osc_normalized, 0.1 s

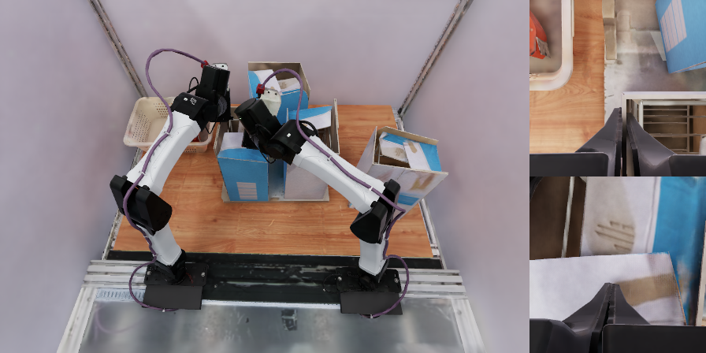R 337 72 312, 77 30 -56, 12 -93 -34, 0. L 437 161 300, 77 1 -64, 1 -100 0, 3. Camera -175 -3 952, 51 3 -86, 3 -100 -2

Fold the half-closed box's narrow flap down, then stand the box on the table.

[0.000, 0.000, 0.000, 0.000, 0.000, 0.000, 1.00, 0.000, 0.000, 0.000, 0.000, 0.000, 0.000, 1.00]
